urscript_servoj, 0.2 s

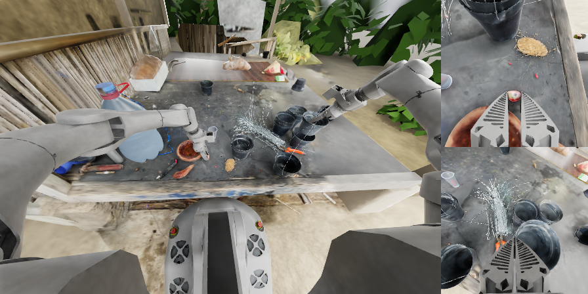R joints -9 -73 -28 -75 9 -46 67, 599 -572 260, 45 9 -89, 53 -83 19, 1. L joints -17 29 93 -73 -18 36 -54, 536 53 26, 0 -24 -97, -100 4 0, 32. Base. Head -5 50. Camera 45 19 699, 64 -7 -76, -7 -100 3
servoj([-0.1537, -1.2688, -0.4865, -1.3138, 0.1531, -0.8016, 1.1642]) # right
rq_move(253) # right
servoj([-0.2979, 0.4983, 1.6189, -1.2815, -0.3082, 0.6203, -0.9429]) # left
rq_move(186) # left
set_base([0.000, 0.000, 0.0000])
set_head([-0.0797, 0.8683])

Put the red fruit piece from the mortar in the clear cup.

rq_move(255) # right
servoj([-0.3061, 0.5062, 1.6189, -1.2973, -0.3082, 0.6271, -0.9483]) # left
rq_move(190) # left
set_base([0.000, 0.000, -0.0002])
